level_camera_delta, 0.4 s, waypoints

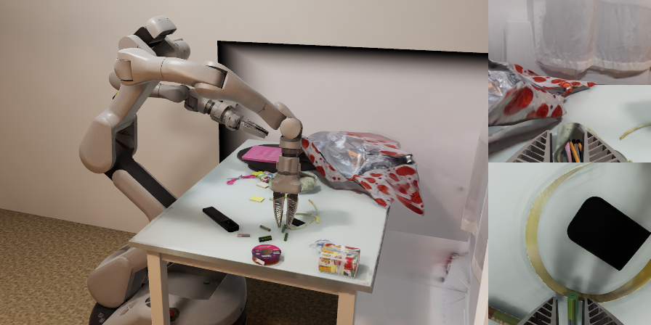R 138 825 1635, -7 97 -22, 97 1 -25, 21. L 81 634 2082, 88 36 -33, -35 -1 -94, 26. Camera 845, 0 34 94, 100 0 0

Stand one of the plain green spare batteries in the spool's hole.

R502501502500499500502 L500500500500500500501
